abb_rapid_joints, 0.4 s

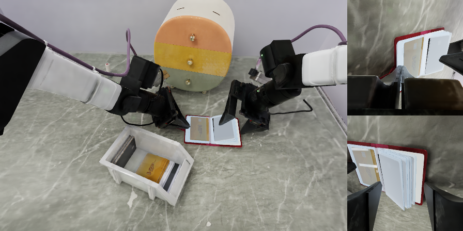R joints 7 108 65 -24 -18 20, 373 -195 32, 34 35 -87, -9 -91 -40, 69. L joints -33 128 76 9 25 -51, 387 -62 16, 33 -72 -61, -3 -66 75, 0. Camera -14 -20 501, 66 -1 -75, 1 -100 3
T_ROB_R: MoveAbsJ [7.2,107.6,65.1,-23.9,-17.8,20.2], vmax, fine, tool0;
T_ROB_R: g_MoveTo 69.1;
T_ROB_L: MoveAbsJ [-33.3,127.8,75.8,9.2,24.7,-50.9], vmax, fine, tool0;
T_ROB_L: g_MoveTo 0.0;

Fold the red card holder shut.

T_ROB_R: MoveAbsJ [8.1,106.0,66.4,-24.9,-17.7,22.1], vmax, fine, tool0;
T_ROB_R: g_MoveTo 70.1;
T_ROB_L: MoveAbsJ [-33.3,128.1,75.7,8.2,24.5,-50.7], vmax, fine, tool0;
